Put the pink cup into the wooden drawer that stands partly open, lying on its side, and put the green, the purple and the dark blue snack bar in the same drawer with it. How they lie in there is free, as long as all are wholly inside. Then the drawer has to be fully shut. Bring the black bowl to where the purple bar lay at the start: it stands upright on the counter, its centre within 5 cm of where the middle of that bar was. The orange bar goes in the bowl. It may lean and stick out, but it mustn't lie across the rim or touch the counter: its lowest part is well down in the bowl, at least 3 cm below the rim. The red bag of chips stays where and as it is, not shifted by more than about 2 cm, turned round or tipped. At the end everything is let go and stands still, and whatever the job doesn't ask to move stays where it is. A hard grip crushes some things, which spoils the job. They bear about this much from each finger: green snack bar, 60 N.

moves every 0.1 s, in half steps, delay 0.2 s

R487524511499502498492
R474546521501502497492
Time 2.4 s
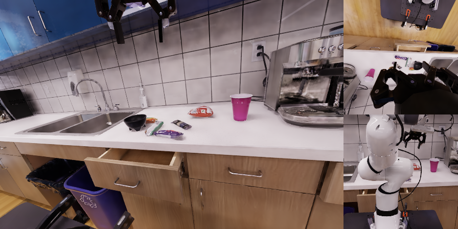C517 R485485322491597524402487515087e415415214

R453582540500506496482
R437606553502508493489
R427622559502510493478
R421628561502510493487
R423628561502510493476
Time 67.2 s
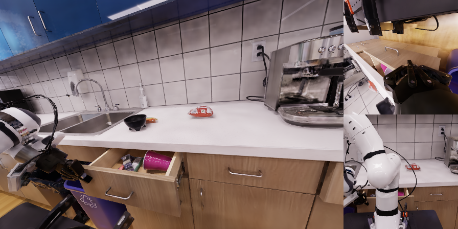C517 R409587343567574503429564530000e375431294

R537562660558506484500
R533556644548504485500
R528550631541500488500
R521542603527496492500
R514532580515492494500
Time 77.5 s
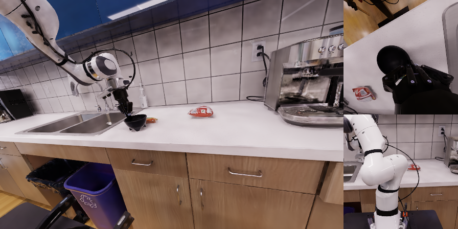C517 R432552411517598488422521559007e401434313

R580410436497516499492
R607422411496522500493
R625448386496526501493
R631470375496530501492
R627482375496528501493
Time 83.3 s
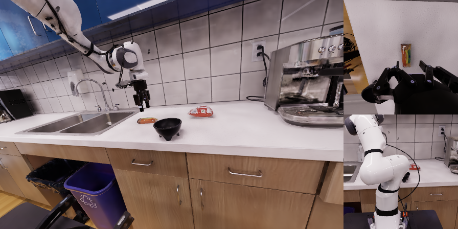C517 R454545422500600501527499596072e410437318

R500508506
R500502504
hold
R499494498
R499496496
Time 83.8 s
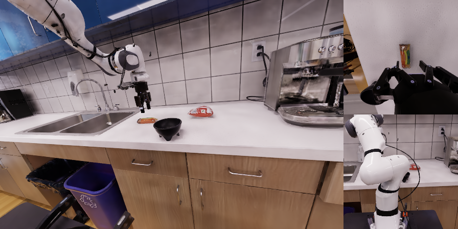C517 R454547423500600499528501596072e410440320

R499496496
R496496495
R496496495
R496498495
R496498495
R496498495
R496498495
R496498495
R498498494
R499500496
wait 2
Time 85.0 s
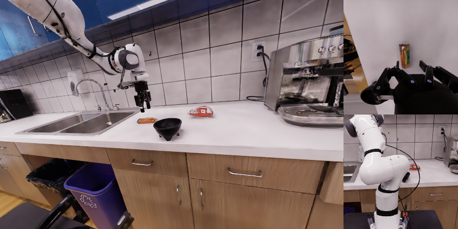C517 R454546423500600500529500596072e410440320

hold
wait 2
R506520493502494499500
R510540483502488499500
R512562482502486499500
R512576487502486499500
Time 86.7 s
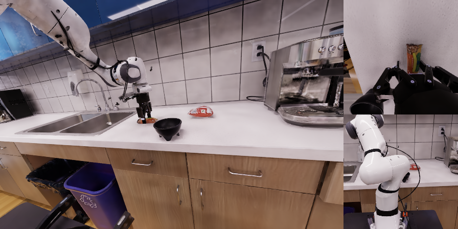C517 R454562418500600498523502597065e410443322

R512512515504498499460
R509510512502498499460
R508512510502498499460
R506512509501498497460
R504512505
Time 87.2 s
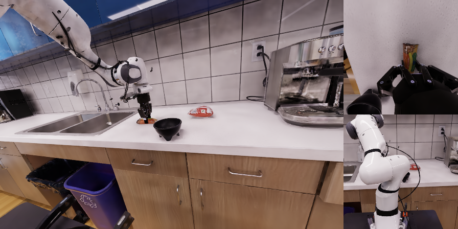C517 R455562419499600499522501597042e411443322

R503512503
R503512501
R503512501
R503510501
R503510501
R502510499
R502512499
R502510499
R502510499
R502510499
R502510499
R503480497
R505448496500502500490
R514404475501502508490
R522362453501500514490
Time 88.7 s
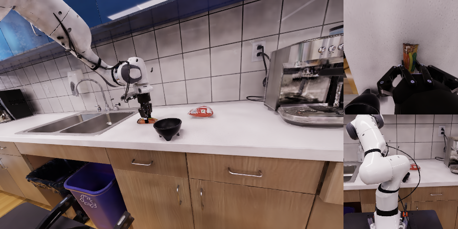C517 R456562420500600500521500598042e411443322

R533348410502500527490
R541354374505500539490
R545376342506500547490
R545396330508500553490
R539408326509500555490
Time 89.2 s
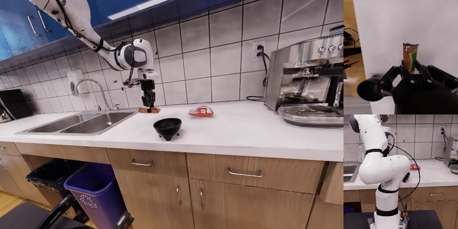C517 R465543414491600503522499598042e417433314

R534414330511498556490
R531424333511498556490
R532432335513498555490
R519492368509500546490
R506552401508500536490
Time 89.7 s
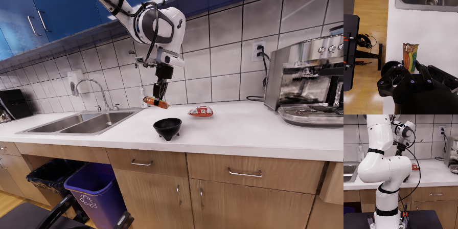C517 R481528382457590509522500598042e432420299

R490590442502500523490
R481610469499498513490
R484602487496498506490
R493590492
R497566493
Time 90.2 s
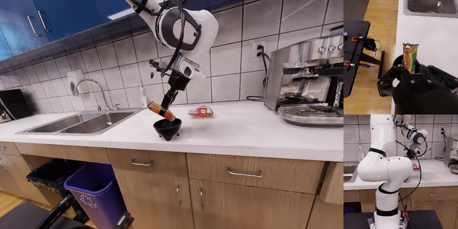C517 R484539370445582514522498597042e439422299

R498548494
R499522496
R499504498
R499500496
R498500494
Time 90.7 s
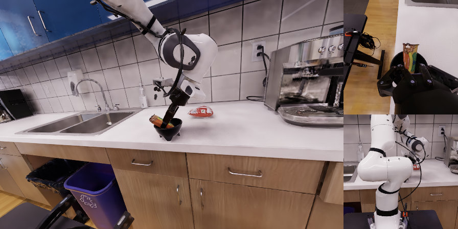C517 R483551370445582513522499598042e440427305

R498500494
R498500494
R498500494
R498500494
R498500494
R498500494
R498500494
R498500494
R498500494
R498500494
R496500495
R496498495
R496498495
R496498495
R496498495498500501514
R496498495498500501513
R497498497498498501513
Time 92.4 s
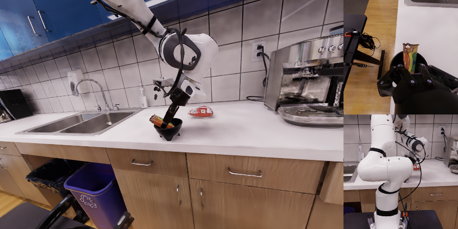C517 R484551370445582513522500597042e440427305

R498498501500498500508
R500492506
R501492508
R501492508
R501492508
R503494507
R502496506
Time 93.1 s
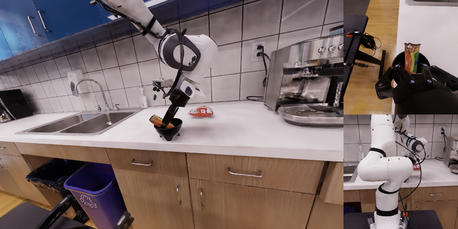C517 R483552369444582512522501598055e440427305

hold
R514478497
R528458493
R539432489501500502506
R546412486501502502506
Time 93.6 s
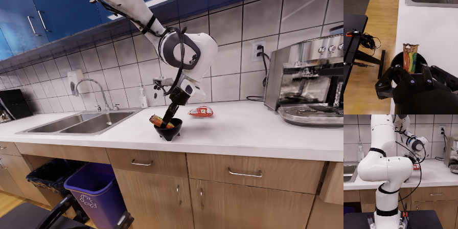C517 R484550369445582512521500598055e440426304

R544394487499502503523
R538384487498502501518
R527402492498502501524
R517422493498502501514
R507458495498502501506
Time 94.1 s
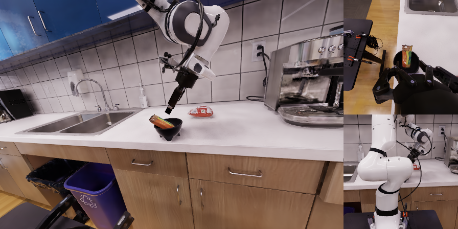C517 R492533368444582512521499598076e442423299

R503484497
hold
R501506497
R501506497
R501506497
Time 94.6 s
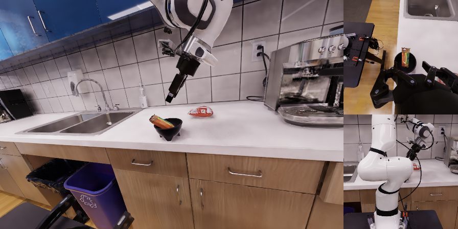C517 R493525367444582513522499598087e442420295

R501506497
R502506499
R502506499
R502504499
hold
hold
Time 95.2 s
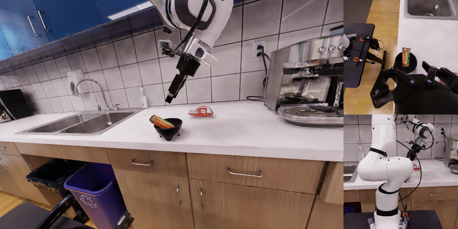C517 R493525367444582513522500598087e442420296

hold
hold
hold
hold
hold
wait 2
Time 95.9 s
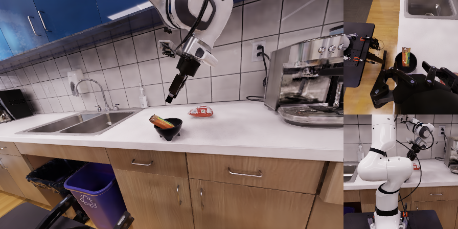C517 R493525367444582512522500598087e441420296

hold
hold
hold
hold
hold
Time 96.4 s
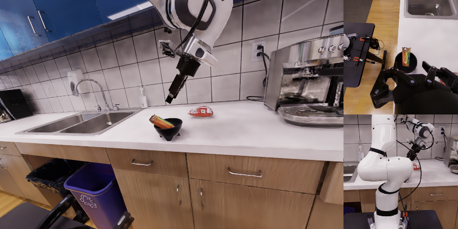C517 R493525367444582512522500598087e441420296

hold
hold
hold
hold
hold
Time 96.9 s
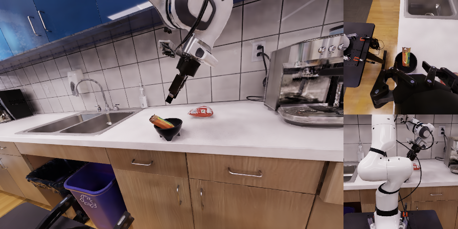C517 R493525367444582512522500598087e441420296

hold
hold
hold
hold
hold
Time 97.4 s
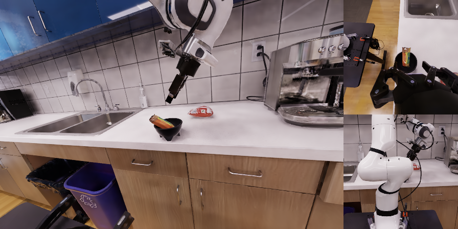C517 R493525367444582512522500598087e441420296

done
